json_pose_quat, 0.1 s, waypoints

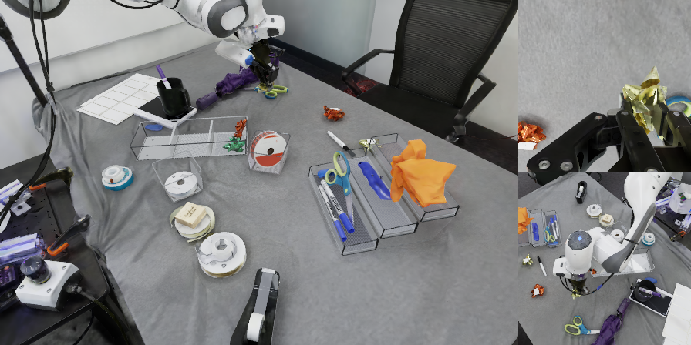R 821 22 107, 22 1 -98, -3 100 0, 23. Camera 259 -752 602, 41 62 -67, 80 -59 -6
{"arm": {"position": [0.821, 0.022, 0.107], "rotation": [0.111, -0.014, 0.994, 0.003], "gripper": 0.023}}

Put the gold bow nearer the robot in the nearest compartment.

{"arm": {"position": [0.812, 0.022, 0.117], "rotation": [0.104, -0.010, 0.995, 0.003], "gripper": 0.000}}
